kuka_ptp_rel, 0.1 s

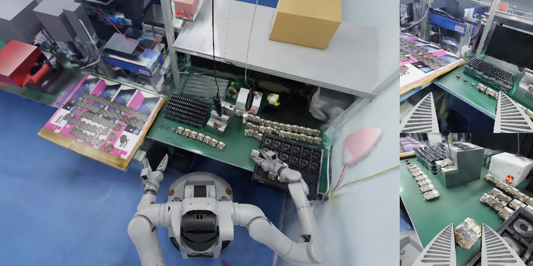R joints -129 -49 48 -127 43 -32 31, 421 -365 92, 69 38 -62, 51 -86 4, 51. L joints 140 -17 -10 -168 -16 31 -12, 359 260 177, 94 0 -35, 11 -95 29, 119. Camera -105 -6 1406, 46 0 -89, 0 -100 -1

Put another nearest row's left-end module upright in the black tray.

R: PTP_REL {A1 -3.22, A2 3.98, A3 1.16, A4 -0.26, A5 -1.78, A6 3.86, A7 2.08}
R: GRIP(46.0)
